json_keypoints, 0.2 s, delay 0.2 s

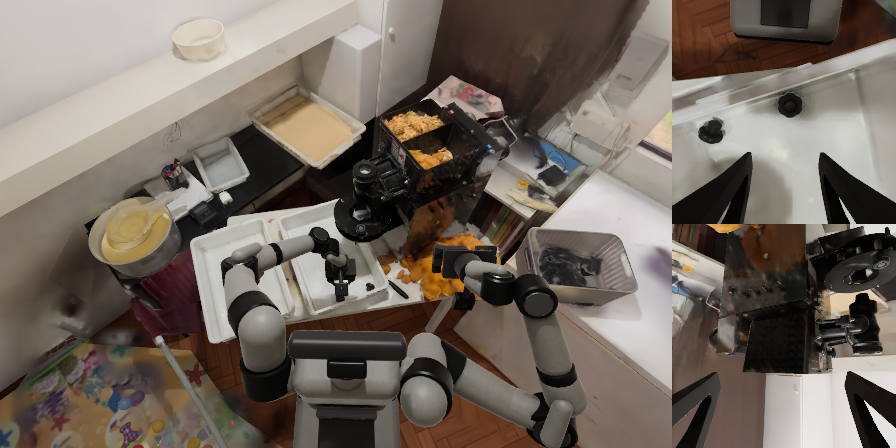R 279 -258 561, 77 -3 -63, 2 100 -2, 89. L 372 24 150, -17 -2 -99, -7 100 -1, 47. Camera -146 0 1324, 54 4 -84, 3 -100 -2
{"right": {"points": [186.1, -254.3, 637.3, 277.8, -312.5, 562.5, 279.7, -203.2, 559.8]}, "left": {"points": [391.8, 26.9, 268.4, 369.3, 57.4, 149.7, 373.9, -9.6, 150.6]}}

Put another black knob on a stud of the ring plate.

{"left": {"points": [387.1, 35.9, 217.0, 355.1, 64.9, 100.0, 365.8, -2.5, 100.3]}}
